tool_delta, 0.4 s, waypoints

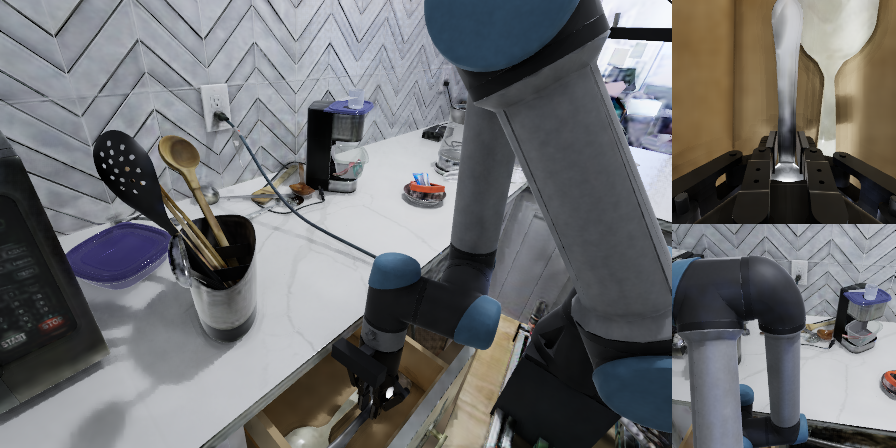R 101 604 338, -4 98 -20, -73 10 67, 18. Camera 464, 3 53 85, 100 -6 0

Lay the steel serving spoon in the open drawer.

R499500503500500500516
